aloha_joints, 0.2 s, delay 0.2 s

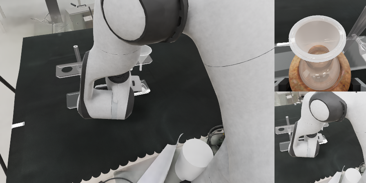R joints 39 37 -3 -137 55 207 35, 491 167 67, 53 -11 -84, -18 -98 2, 74. Camera -79 302 657, 66 -26 -71, -34 -94 3
[0.672, 0.637, -0.057, -2.386, 0.966, 3.608, 0.609, 0.95]

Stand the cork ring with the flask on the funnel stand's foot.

[0.730, 0.707, -0.114, -2.315, 1.027, 3.586, 0.655, 0.88]
